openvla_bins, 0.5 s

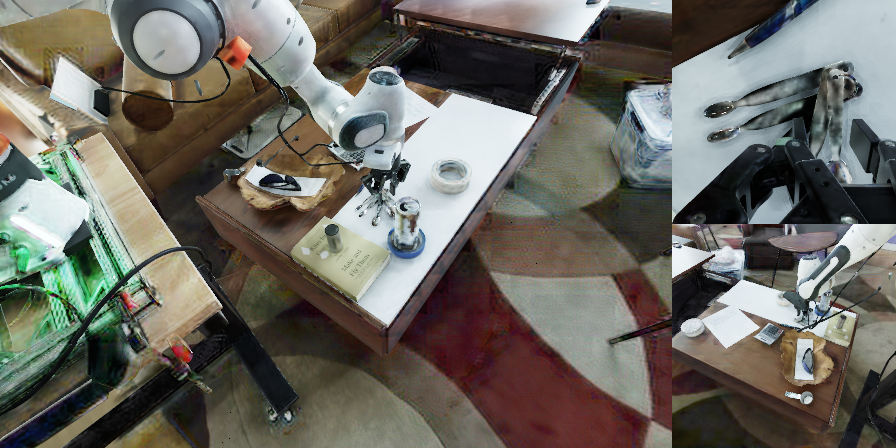R 138 -84 957, 11 61 78, 90 -40 18, 38. Camera 746, -12 -61 -79

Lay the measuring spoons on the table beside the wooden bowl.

128 128 128 128 128 128 113
